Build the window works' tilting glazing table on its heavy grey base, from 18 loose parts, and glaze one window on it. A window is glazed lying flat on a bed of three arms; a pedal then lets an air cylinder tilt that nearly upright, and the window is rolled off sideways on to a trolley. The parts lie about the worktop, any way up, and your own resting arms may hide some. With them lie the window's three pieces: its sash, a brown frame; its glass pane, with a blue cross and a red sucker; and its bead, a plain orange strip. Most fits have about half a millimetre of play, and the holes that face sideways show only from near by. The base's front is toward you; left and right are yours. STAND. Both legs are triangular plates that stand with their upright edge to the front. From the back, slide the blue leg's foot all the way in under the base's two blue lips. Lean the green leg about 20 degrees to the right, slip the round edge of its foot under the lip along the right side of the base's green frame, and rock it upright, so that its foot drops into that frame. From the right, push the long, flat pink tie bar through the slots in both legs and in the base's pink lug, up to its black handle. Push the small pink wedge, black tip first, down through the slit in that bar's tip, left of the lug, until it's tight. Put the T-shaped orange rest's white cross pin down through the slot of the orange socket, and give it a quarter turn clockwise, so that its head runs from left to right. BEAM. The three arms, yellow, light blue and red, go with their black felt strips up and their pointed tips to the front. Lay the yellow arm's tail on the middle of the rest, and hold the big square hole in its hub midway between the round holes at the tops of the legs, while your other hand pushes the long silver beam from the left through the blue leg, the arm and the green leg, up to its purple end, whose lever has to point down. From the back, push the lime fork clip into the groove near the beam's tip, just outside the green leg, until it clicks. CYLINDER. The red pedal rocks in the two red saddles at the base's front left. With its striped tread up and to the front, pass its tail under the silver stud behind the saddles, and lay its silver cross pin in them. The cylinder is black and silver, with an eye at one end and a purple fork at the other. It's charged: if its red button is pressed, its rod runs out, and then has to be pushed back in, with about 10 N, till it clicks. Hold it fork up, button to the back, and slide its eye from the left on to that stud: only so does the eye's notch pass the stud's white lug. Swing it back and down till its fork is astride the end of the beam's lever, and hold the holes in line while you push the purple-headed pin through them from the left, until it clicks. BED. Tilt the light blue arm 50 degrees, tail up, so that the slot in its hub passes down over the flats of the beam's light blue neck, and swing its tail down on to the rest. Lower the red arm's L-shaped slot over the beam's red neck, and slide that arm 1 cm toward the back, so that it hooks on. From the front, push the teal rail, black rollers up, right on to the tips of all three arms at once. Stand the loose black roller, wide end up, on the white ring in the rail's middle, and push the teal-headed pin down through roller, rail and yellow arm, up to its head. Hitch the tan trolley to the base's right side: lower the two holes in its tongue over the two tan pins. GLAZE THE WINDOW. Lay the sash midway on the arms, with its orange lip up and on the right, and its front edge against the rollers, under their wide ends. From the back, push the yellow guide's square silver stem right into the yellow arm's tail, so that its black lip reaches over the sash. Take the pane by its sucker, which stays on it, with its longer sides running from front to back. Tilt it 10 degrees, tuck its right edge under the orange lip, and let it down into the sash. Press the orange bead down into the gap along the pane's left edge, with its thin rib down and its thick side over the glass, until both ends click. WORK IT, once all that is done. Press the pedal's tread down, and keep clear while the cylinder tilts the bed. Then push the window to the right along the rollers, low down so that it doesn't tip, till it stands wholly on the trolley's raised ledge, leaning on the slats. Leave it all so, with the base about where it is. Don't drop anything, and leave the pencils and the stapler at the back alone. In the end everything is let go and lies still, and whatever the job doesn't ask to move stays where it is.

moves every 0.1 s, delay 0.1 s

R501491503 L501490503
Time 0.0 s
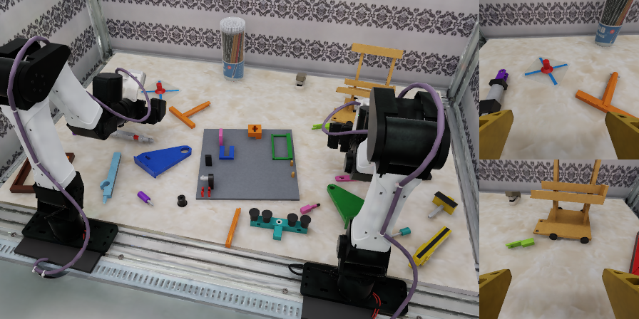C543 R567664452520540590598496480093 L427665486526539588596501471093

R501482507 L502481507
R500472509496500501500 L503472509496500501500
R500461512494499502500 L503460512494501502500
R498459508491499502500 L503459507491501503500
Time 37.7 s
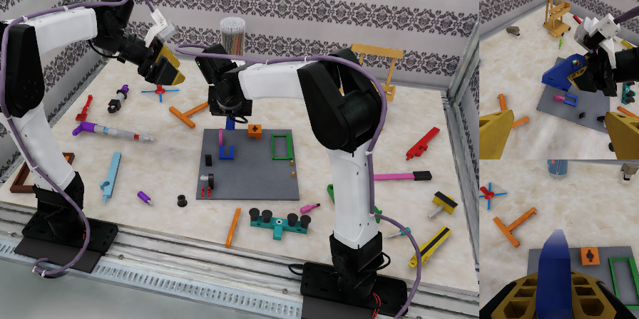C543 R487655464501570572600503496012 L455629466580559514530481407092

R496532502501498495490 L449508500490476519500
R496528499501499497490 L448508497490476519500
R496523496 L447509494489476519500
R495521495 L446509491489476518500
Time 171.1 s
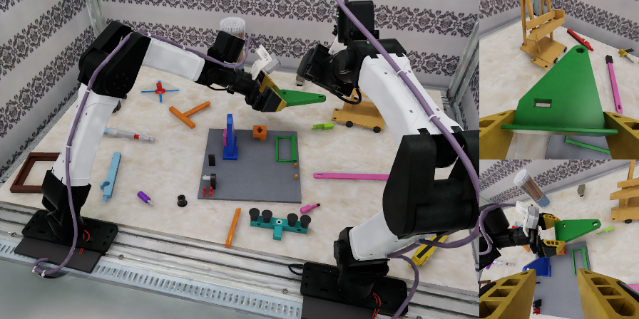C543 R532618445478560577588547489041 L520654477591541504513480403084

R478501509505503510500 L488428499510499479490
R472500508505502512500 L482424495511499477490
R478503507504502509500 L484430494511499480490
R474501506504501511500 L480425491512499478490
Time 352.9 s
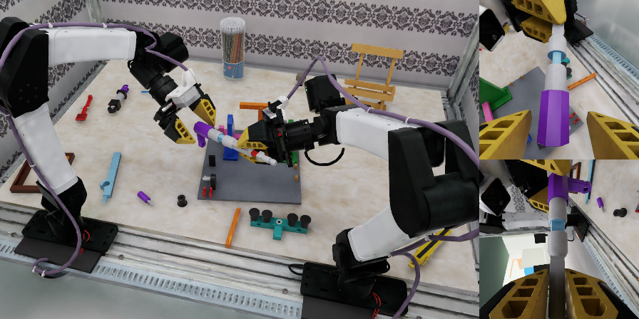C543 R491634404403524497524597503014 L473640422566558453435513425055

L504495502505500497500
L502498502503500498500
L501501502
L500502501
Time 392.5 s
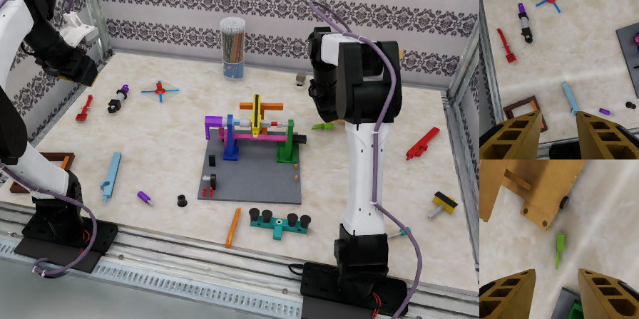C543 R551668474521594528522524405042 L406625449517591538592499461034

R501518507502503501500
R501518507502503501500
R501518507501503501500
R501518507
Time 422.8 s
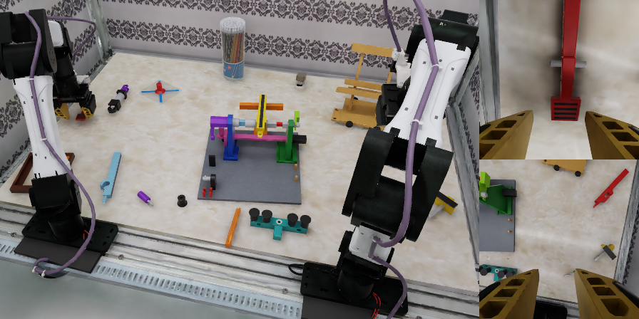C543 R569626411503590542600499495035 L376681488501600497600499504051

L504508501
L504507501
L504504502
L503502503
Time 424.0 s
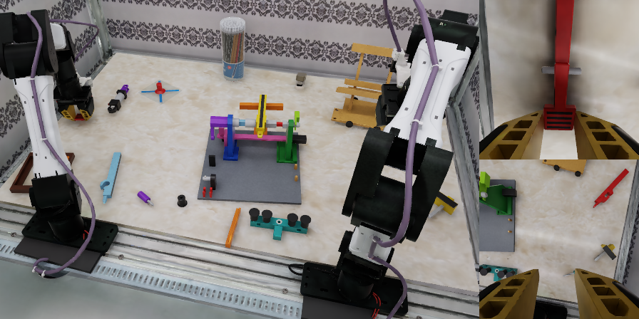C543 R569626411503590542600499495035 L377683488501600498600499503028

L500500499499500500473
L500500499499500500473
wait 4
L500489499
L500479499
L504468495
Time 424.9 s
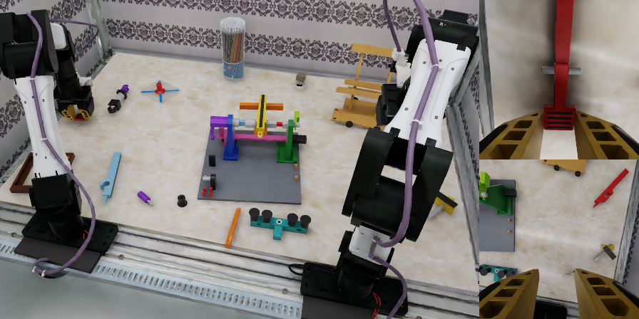C543 R569626411503590542600499495035 L378682488501600497600499503028

L508459494500500500490
L521459492
L531457493503500499490
L535457495505500499490
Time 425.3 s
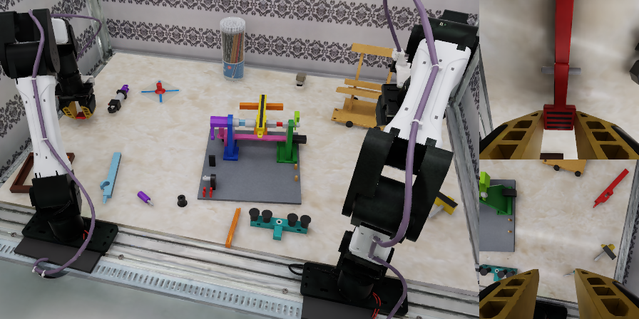C543 R569626411503590542600499495035 L383678485502600491600498502028

L538459493506498499490
L540464491506497498490
L542469487505496497490
L530474489504496497490
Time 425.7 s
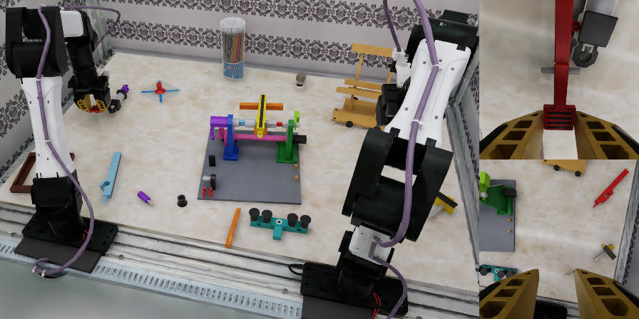C543 R569626411503590542600499495035 L396672484501600492600499501028

L530476487504496497490
L533476486504496497490
L539475483504496496490
L532475488505498496490
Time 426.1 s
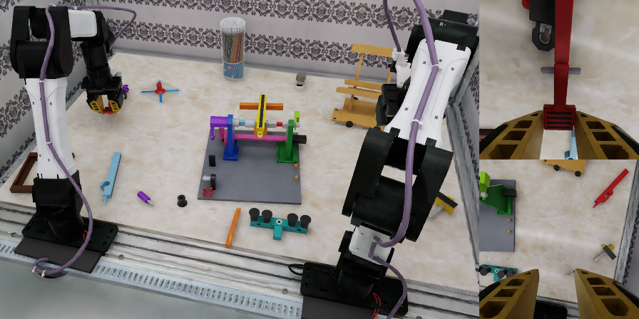C543 R569626411503590542600499495035 L406671480501600490600499502028

L531476485505497496490
L531478482504497496490
L537478478503497496490
L530478484504498496490
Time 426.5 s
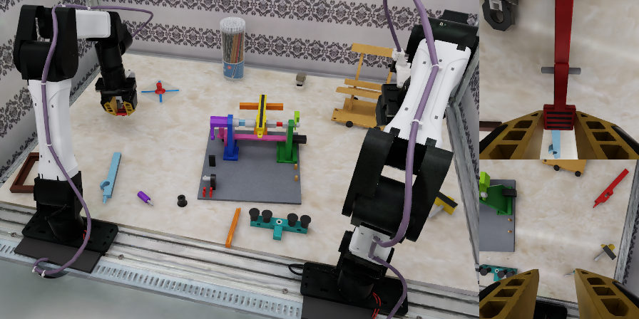C543 R569626411503590542600499495035 L416670476502599490600498502028

L529479481504498495490
L529480478503497495490
L534480473503497495490
L528480481504498495490
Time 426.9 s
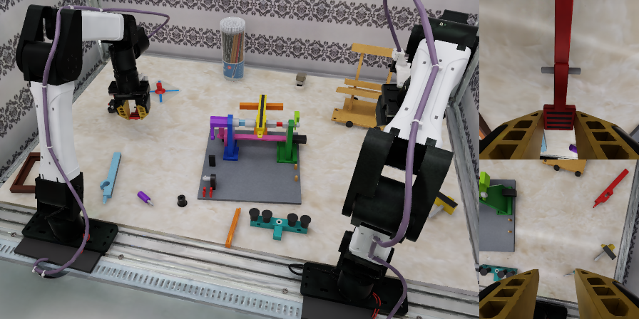C543 R569626411503590542600499495035 L426669470502599488600498502028

L527481478503498495490
L527482476503497495490
L530483470502498496490
L526482478503498495490
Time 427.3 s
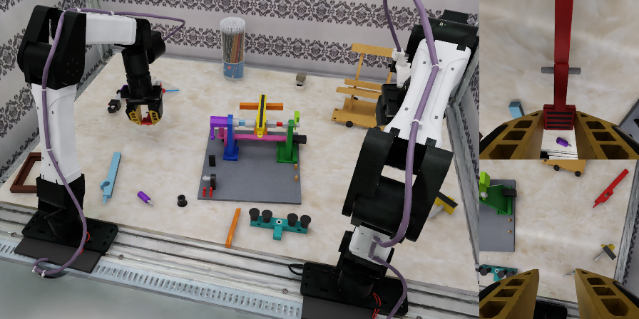C543 R569626411503590542600499495035 L435668462502599487600498501028

L525483477503498495490
L523484473502497495490
L526485467502497495490
L522484475503498495490
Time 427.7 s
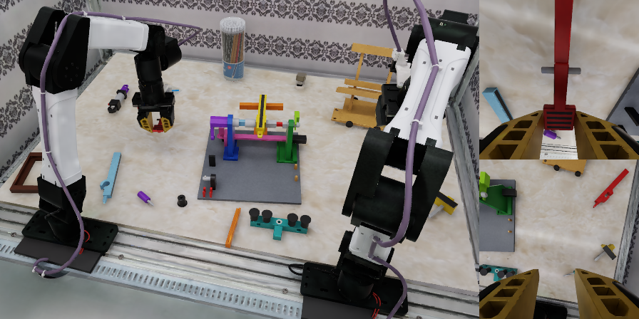C543 R569626411503590542600499495035 L443668454502599484600498500028

L521485475503498494490
L520487472502497495490
L523488465501497495490
L521487474502498494490
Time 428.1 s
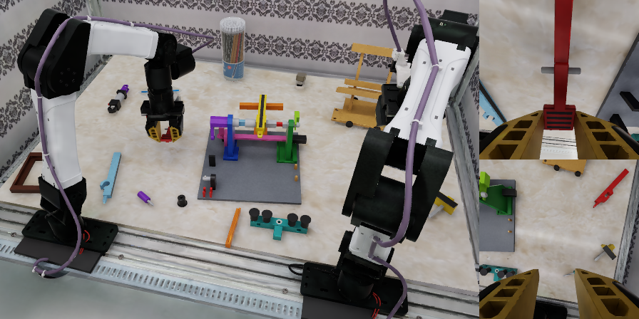C543 R569626411503591542600499495035 L449668444500598482600500499028

L519487474502497493490
L517489472502497494490
L519490465502497494490
L518489474502498493490
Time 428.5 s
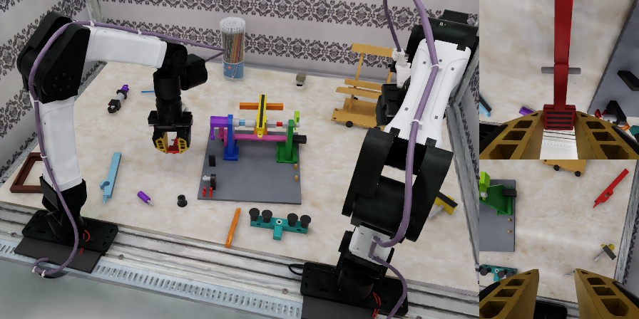C543 R569626411503591542600499495035 L454668434498598480600501498028

L517491473502498493490
L516493471502498494490
L516495463501498494490
L516496459501500494490
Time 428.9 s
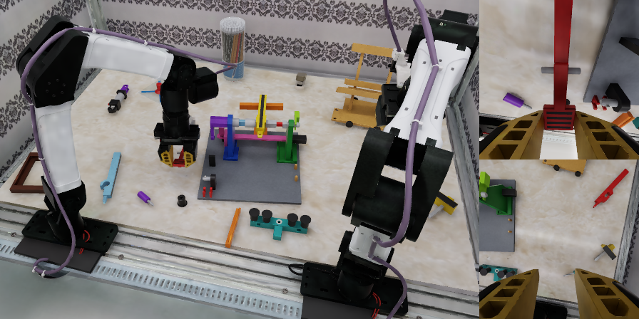C543 R569626411503591542600499495035 L458669423496597478600503496028

L514497461501499494490
L512496471501499493490
L511497475501498493490
L510498479501498493490
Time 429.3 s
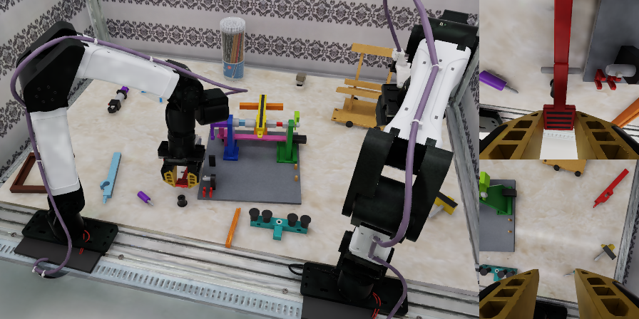C543 R569626411503591542600499495035 L460672411494597477600505493028

L509497482500499493490
L510498486500499493490
L509499490500498492490
L508501490500499493490
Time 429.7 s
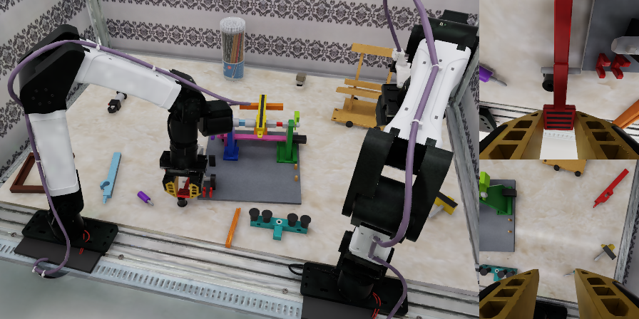C543 R569626411503591542600499495035 L461674406493597477600505493028

L506499493500499494490
L510497496500499493490
L512496498500499494490
L513496498500499494490
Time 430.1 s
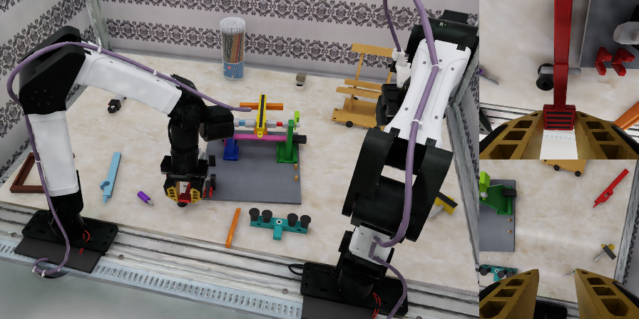C543 R569626411503591542600499495035 L462675405494597477600504493028

L514496498500499494490
L517495500500499494490
L517494500500499494490
L516493501500500493490
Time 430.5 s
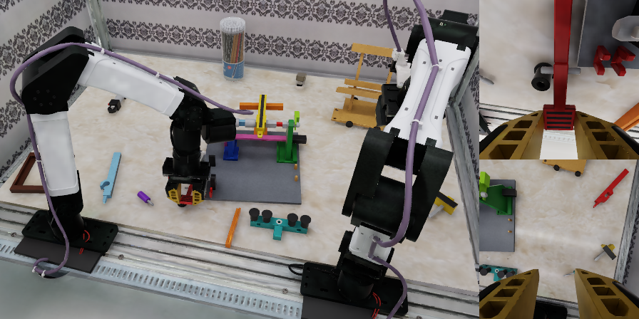C543 R569626411503591542600499495035 L463676404493597477600505493028

L513493500500500493490
L511493501500500493490
L511493500500500494490
L511493500500500494490
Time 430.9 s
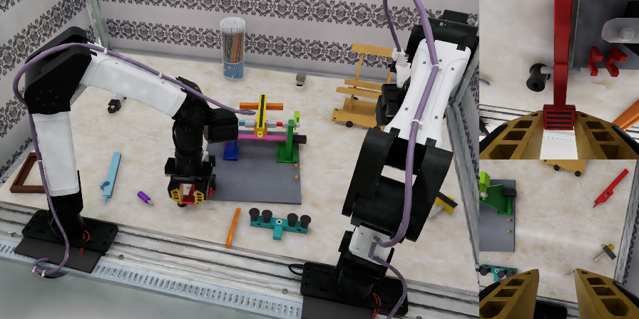C543 R569626411503591542600499495035 L464676404494597477600505493028

L510493501500500494490
L508494501500500495490
L506494501500500496490
L506494501500500496490
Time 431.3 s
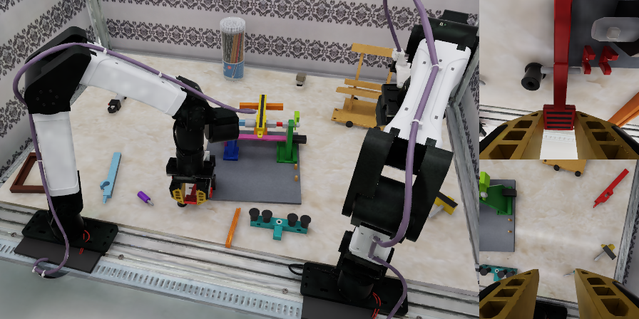C543 R569626411503591542600499495035 L465676404495597476600503494028

L506495501500500496490
L505495501501500496490
L505495501501500496490
L504496501501501497490
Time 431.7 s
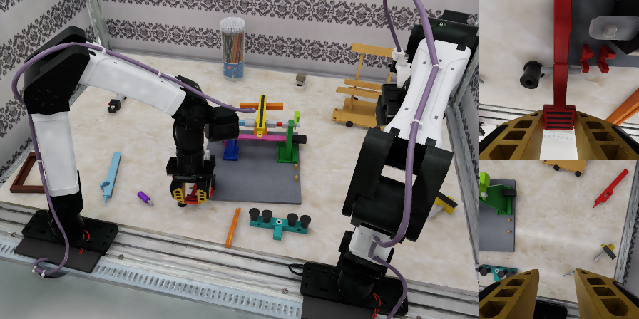C543 R569626411503591542600499495035 L467674404499597476600500494028

hold
L495503500
L495503500
L495503500
L495503500
L495503500
L495502499
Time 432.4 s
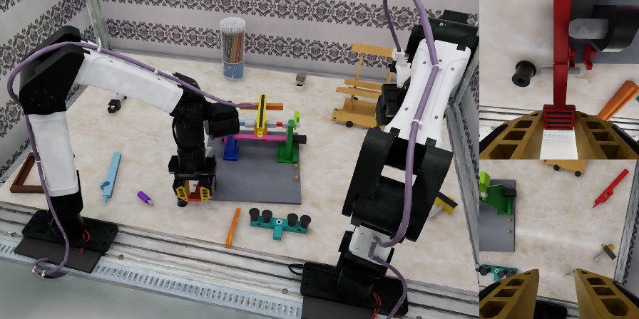C543 R569626411503591542600499495035 L467674404501597477600498494028

L496502499
L496502500
L496503500499499503490
L496504500499499504490
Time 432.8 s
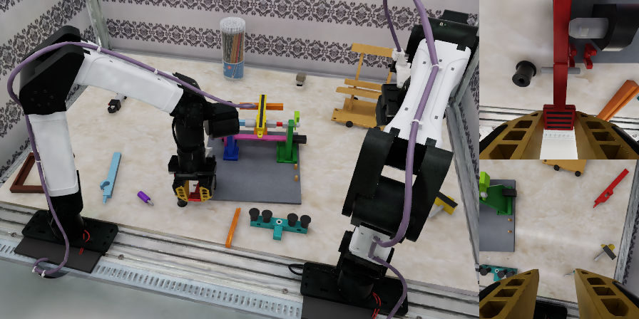C543 R569626411503591542600499495035 L467674404501597477600498493028

L496505500499498504490
L496505500499498505490
L497504500499498504490
L497503500500498503490
L498502501500498503490
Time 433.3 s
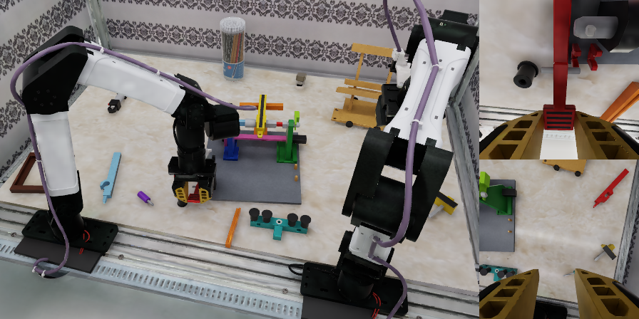C543 R569626411503591542600499495035 L467675404499597476600499493028

L498502501500498503490
L498502501
L498502501
hold
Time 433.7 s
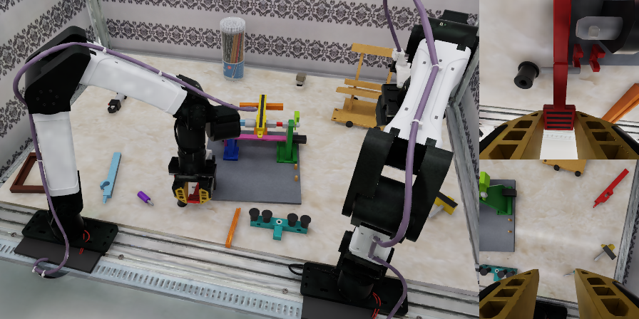C543 R569626411503591542600499495035 L466675404497597476600501494028

hold
hold
hold
hold
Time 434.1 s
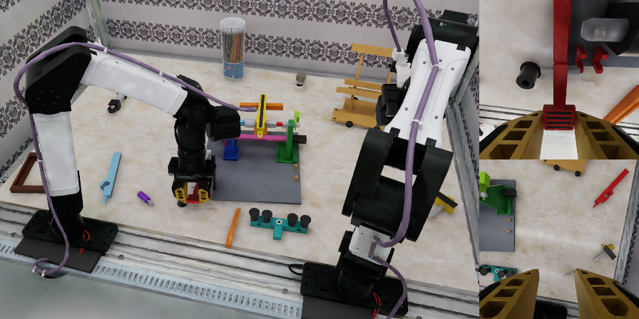C543 R569626411503591542600499495035 L466675404497597476600502495028

hold
L504498500500500498490
L507496500500500497490
L510497500
L511498499
L511500498
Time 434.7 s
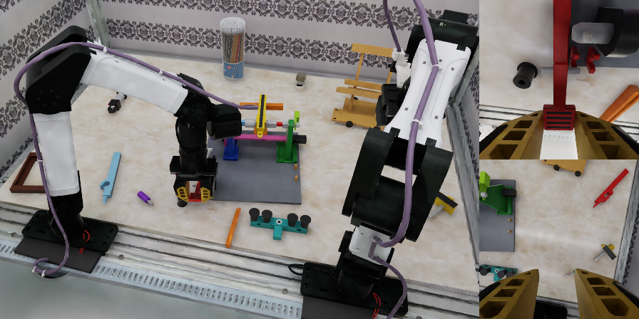C543 R569626411503591542600499495035 L468674405499597477600500495028

L510500496
L511500496
L509500496
L506500496
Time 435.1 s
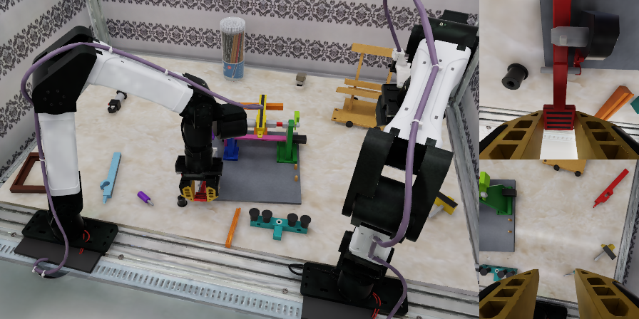C543 R569626411503591542600499495035 L471674405499597477600500496028

L502500496
L502500496
L502500496
L502500496
L502500497
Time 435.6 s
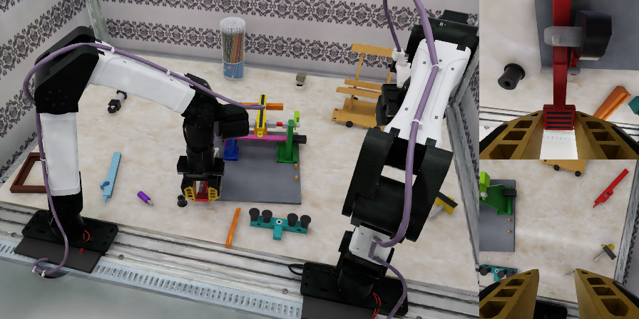C543 R569626411503591542600499495035 L471675404498597477600500495028

L502500498
L501500498
hold
L501500499500501501490
L501500500500500503490
L500500500500500505490
L496500500500500507490
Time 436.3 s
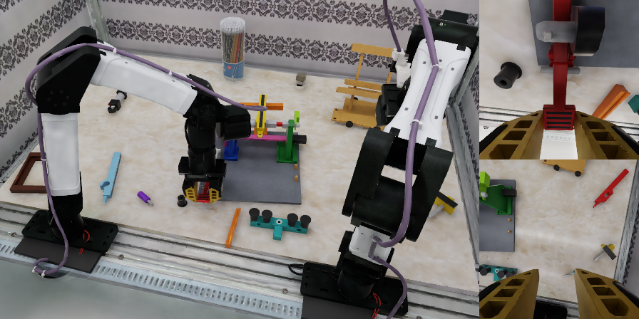C543 R569626411503591542600499495035 L472675404497597477600502495028

L494499499500500508490
L495499499501500508490
L496499500501500507490
L497500502502500506490
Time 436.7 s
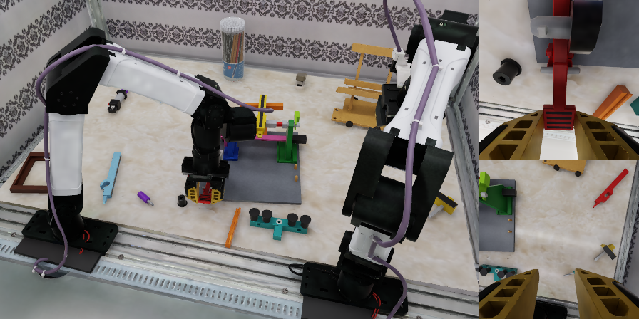C543 R569626411503591542600499495035 L473675403492597475600507495028

L497501503503500505490
L497502503504500504490
L498503502504501503490
L498503503504501501490
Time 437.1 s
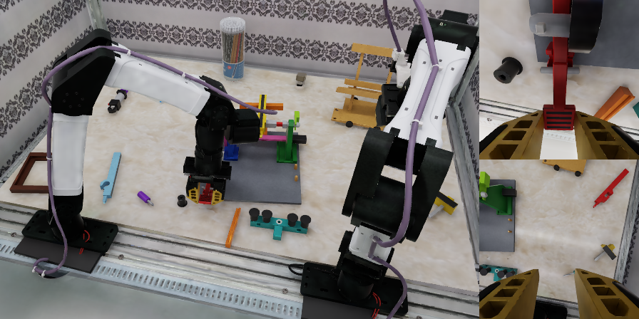C543 R569626411503591542600499495035 L473675403489597476599510495028

L502503504504501500490
L504503504504501499490
L504504504504501497490
L504504504504500496490
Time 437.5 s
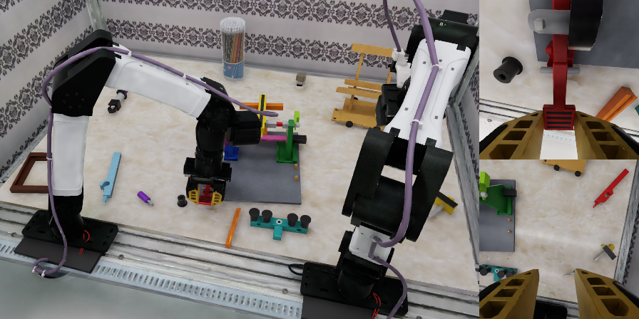C543 R569626411503591542600499495035 L473675403488597478599511494028

L504504504504500495490
L504505504505501494490
L504504504505501493490
L504503504504501492490
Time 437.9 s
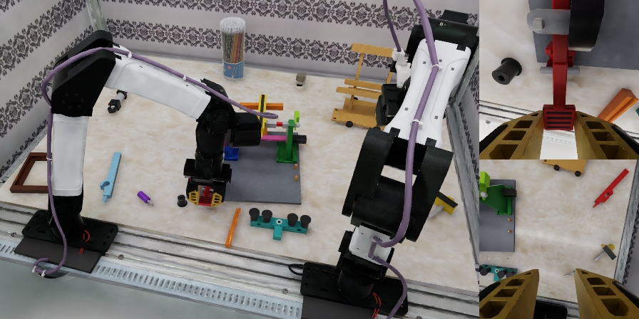C543 R569626411503591542600499495035 L473676403489597479599510495028

L504502505504500492490
L504502505504500492490
L503502504504501492490
L503503504504501492490
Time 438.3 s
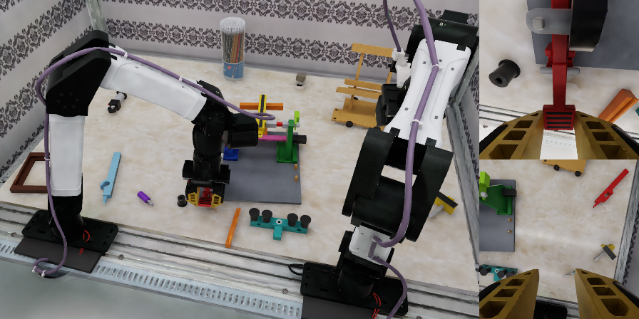C543 R569626411503591542600499495035 L472677403492598480600507495028

L502503504504501493490
L502503504505500494490
L501504504505500494490
L501504504506500494490
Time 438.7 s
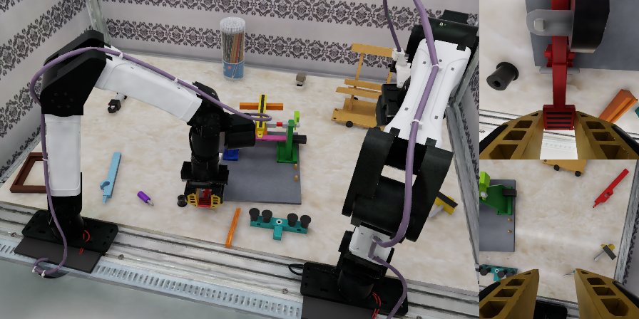C543 R569626411503591542600499495035 L472677403495598483600504495028

L500504504505500494490
L500504503505500495490
L500504502505500496490
L499505501505500496490
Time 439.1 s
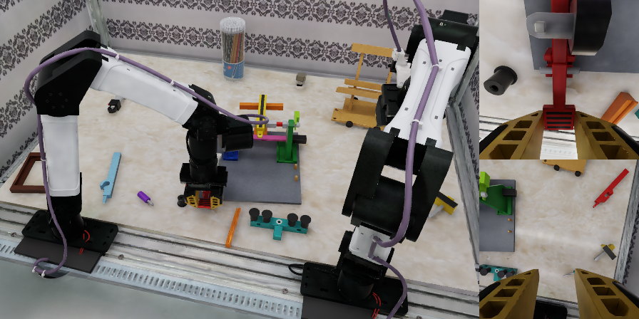C543 R569626411503591542600499495035 L472679403497599487600502495028

L499503501504500496490
L499502501503500497490
L499501501502500497490
hold
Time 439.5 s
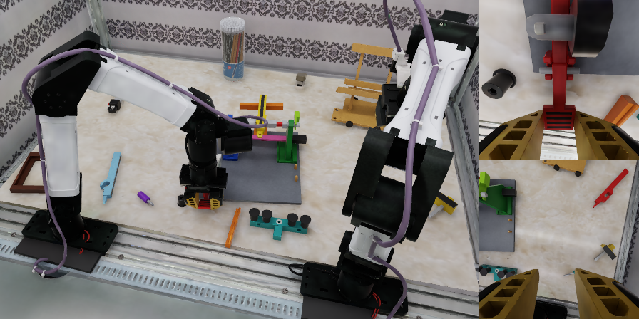C543 R569626411503591542600499495035 L472679403498599489600502495028

L499502500502500497490
L499503500503500497490
L500504501504500498490
L500504501505500498490
L500504501505500499490
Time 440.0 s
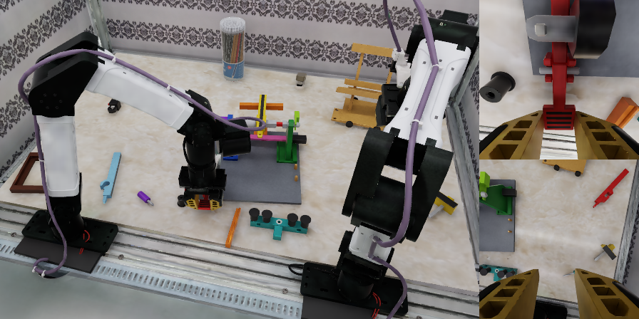C543 R569626411503591542600499495035 L472680404499600493600500494028

L500504500504500499490
L500504500504499499490
L499504500504500499490
L499503500503500499490
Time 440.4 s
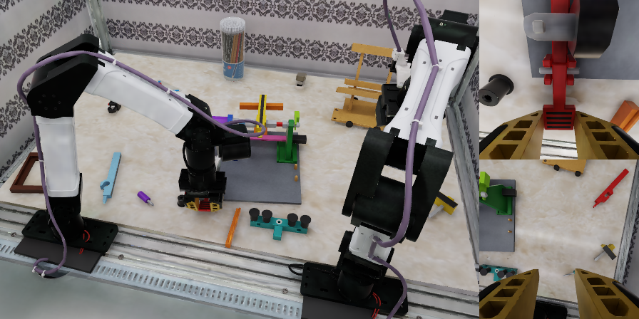C543 R569626411503591542600499495035 L472682404500600498600500494028

L499503500503500499490
hold
hold
hold
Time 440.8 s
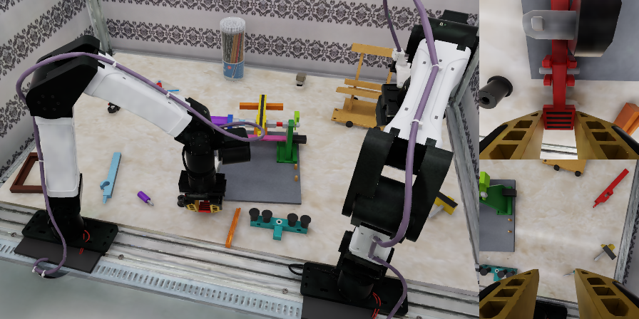C543 R569626411503591542600499495035 L472682404500600500600500494028

hold
hold
hold
hold
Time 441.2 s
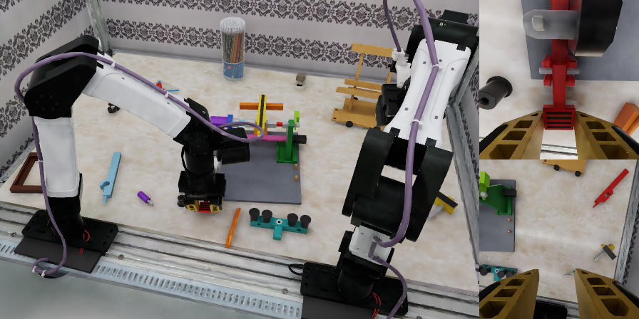C543 R569626411503591542600499495035 L472682404501600500600499494028

hold
L500500499500500500525
L500499499499500500525
L500499500499500500522
L502498501
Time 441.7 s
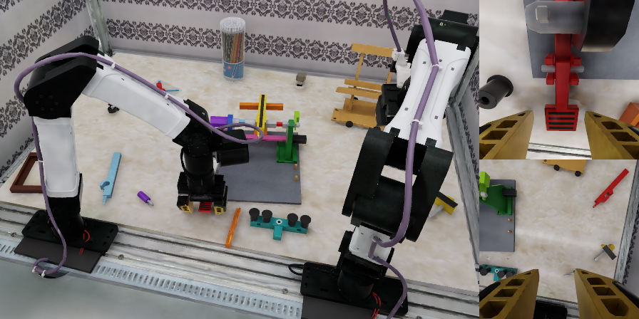C543 R569626411503591542600499495035 L472683403500600500600500494051

L502498502
L502498502
L502490502
L502482502
L499475502500500501500
L497467501500500502500
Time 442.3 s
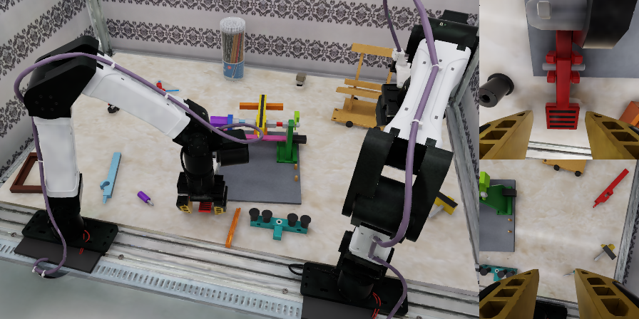C543 R569626411503591542600499495035 L472681403500600499600500494052

L498463502
L498463502
L503458508
L507452512500501501500
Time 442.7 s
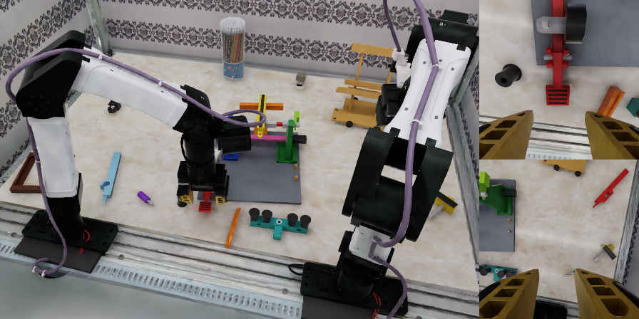C543 R569626411503591542600499495035 L473672403500600499600500494052

L511447524501502499500
L509447534500503500500
L506453545501505500500
L504461550501507501500
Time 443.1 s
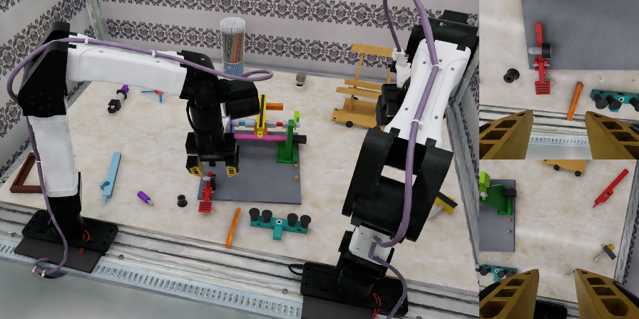C543 R569626411503591542600499495035 L480656411508600502600492495052

L499476547500507504500
L496485543500508504500
L495488539500508504500
L494489540501507502500
